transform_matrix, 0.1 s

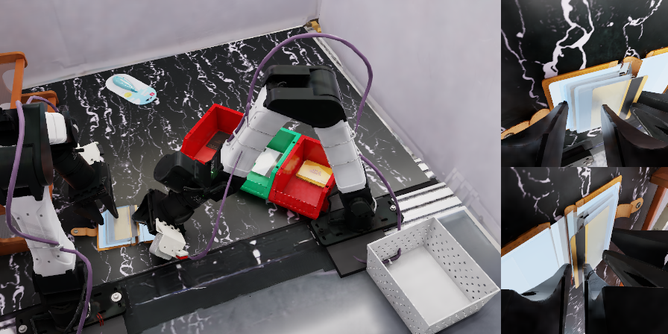R 164 140 29, 11 76 -65, 9 64 76, 12. L 208 204 29, -6 -33 -94, -13 -93 33, 31. Camera -579 169 964, 63 -24 -74, -36 -93 0
right matrix: -0.990 0.094 0.107 0.164 0.142 0.638 0.757 0.140 0.003 0.764 -0.645 0.029; gripper: 0.012
left matrix: 0.989 -0.135 -0.063 0.208 -0.148 -0.933 -0.329 0.204 -0.014 0.335 -0.942 0.029; gripper: 0.031

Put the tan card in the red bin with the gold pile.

right gripper: 0.011
left matrix: 0.989 -0.133 -0.071 0.206 -0.149 -0.930 -0.335 0.200 -0.021 0.342 -0.940 0.015; gripper: 0.030
